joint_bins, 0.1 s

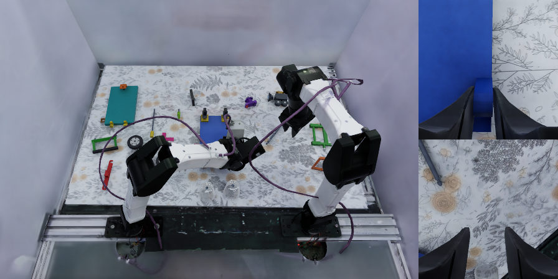R joints 16 98 93 -85 18 68, 292 -247 166, 8 -32 -95, -80 -58 12, 31. L joints -65 112 77 -33 -41 -56, 258 -37 52, 71 2 -70, 0 -100 -2, 14. Camera -194 36 937, 50 1 -86, 0 -100 -1

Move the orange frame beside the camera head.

127 124 123 127 134 141 89 128 128 128 128 128 128 0
